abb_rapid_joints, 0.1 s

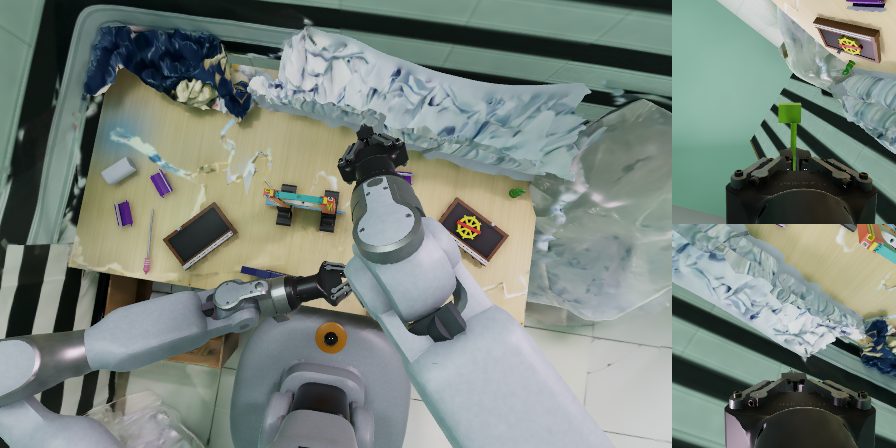R joints -101 -78 75 83 -28 36 -22, 661 4 464, 69 16 -71, -42 89 -21, 0. L joints 153 36 -87 -118 71 21 -15, 434 -73 286, 38 -92 -3, 78 34 -52, 6. Camera 473 15 987, 6 2 -100, 15 -99 -1
T_ROB_R: MoveAbsJ [-100.8,-78.4,75.1,83.0,-27.8,36.1,-22.3], vmax, fine, tool0;
T_ROB_R: g_MoveTo 0.0;
T_ROB_L: MoveAbsJ [153.3,35.5,-87.5,-118.3,71.4,21.4,-14.9], vmax, fine, tool0;
T_ROB_L: g_MoveTo 6.0;

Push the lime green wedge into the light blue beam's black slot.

T_ROB_L: MoveAbsJ [154.6,32.1,-86.3,-120.4,65.6,25.9,-11.7], vmax, fine, tool0;
T_ROB_L: g_MoveTo 0.0;
